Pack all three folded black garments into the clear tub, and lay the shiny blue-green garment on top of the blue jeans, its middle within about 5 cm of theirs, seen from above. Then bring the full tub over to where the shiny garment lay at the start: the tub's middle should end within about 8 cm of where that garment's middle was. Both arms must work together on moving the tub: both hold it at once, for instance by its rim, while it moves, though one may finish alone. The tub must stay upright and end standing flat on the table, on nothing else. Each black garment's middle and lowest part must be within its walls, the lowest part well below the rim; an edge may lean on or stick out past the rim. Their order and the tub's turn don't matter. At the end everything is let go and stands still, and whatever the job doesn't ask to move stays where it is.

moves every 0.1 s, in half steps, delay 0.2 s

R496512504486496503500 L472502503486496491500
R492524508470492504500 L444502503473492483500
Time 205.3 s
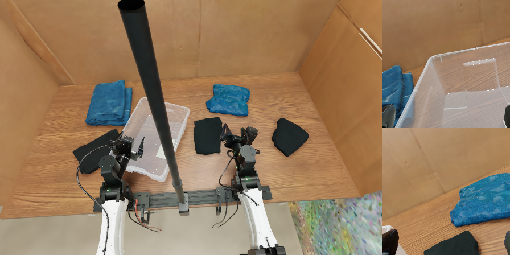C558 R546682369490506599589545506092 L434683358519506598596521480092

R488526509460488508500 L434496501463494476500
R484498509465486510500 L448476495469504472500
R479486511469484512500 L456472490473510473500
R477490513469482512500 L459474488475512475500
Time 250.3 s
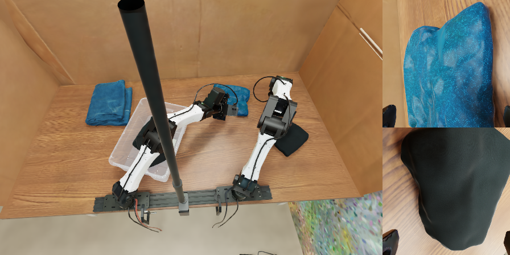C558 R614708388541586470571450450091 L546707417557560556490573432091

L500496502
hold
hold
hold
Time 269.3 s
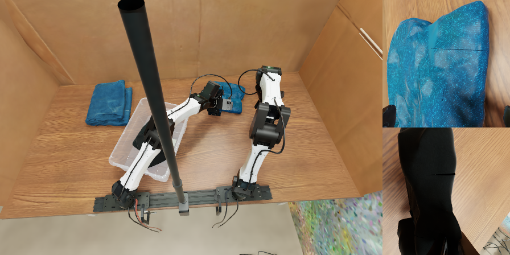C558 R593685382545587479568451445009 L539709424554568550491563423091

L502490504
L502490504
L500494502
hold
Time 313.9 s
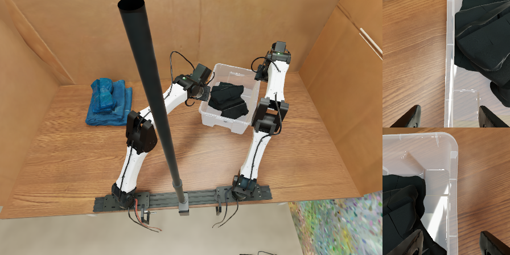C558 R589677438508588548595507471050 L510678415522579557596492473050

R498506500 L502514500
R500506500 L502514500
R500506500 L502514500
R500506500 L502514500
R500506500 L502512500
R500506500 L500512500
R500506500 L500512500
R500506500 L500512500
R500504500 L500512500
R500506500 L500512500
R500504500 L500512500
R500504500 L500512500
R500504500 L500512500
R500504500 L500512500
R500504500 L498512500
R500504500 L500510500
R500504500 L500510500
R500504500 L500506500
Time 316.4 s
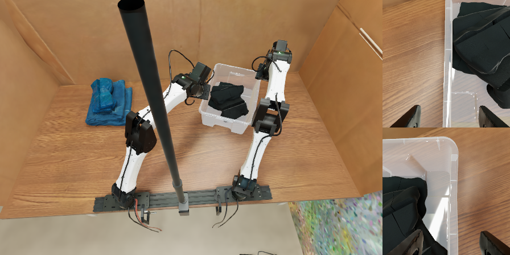C558 R589676437508587549595507471050 L510677415523578558596492473050

done
